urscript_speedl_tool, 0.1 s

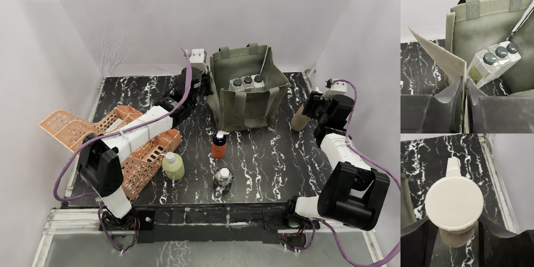R 433 669 530, 16 30 94, 98 2 -17, 46. L 20 564 570, 35 18 92, 92 -23 -31, 3. Camera 846, -2 86 51, 100 2 0

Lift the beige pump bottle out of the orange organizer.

speedl(in_tool([0.000, 0.000, 0.000, 0.00, 0.00, 0.00]), a=5) # right
rq_move(252) # right
speedl(in_tool([0.000, 0.000, 0.000, 0.00, 0.00, 0.00]), a=5) # left
rq_move(255) # left
